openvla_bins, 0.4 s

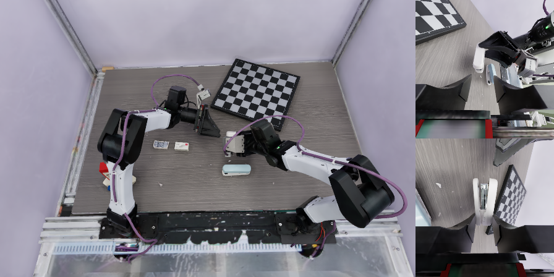R 150 -1 997, -44 -16 88, -3 -98 -20, 39. L 37 -29 989, 98 20 5, 0 27 -96, 55. Camera 948, -4 -48 -87

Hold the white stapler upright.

128 128 128 128 128 128 83 128 127 127 128 128 128 166
